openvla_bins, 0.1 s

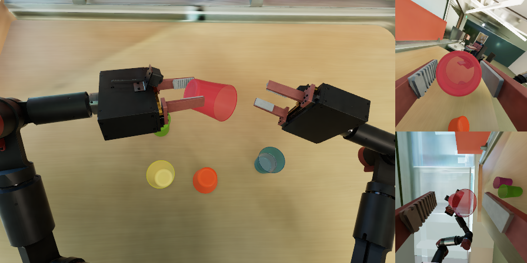R 141 -72 440, -92 -38 4, -9 32 94, 62. L -10 -74 402, 96 -16 23, 28 68 -68, 57. Camera 682, 4 -34 -94

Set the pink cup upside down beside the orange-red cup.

133 129 129 127 131 129 255 134 134 137 127 109 136 58
